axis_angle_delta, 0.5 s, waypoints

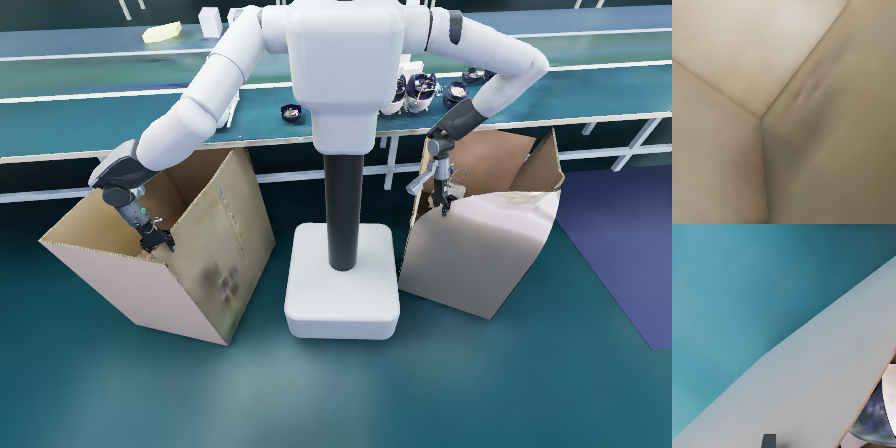R -2 -373 -157, -33 -18 -93, 83 42 -38, 26. L -269 555 -73, -4 -13 -99, 46 -88 10, 29. Camera -863 -5 748, 66 3 -75, 3 -100 -1

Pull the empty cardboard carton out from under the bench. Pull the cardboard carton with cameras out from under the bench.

right position: -4.1 0.1 0.3; rotation: -0.04 0.59 0.81 2.4; gripper: 1.4
left position: -1.5 -1.4 0.0; rotation: 0.00 -0.18 0.98 1.8; gripper: 1.6
